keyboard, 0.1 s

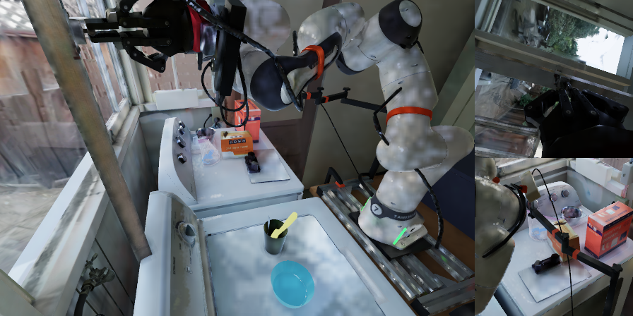R -189 13 331, -82 2 -58, 16 -96 -24, 12. Camera 665, 0 55 83, 100 0 0

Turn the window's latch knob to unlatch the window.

> d1 w1 z19
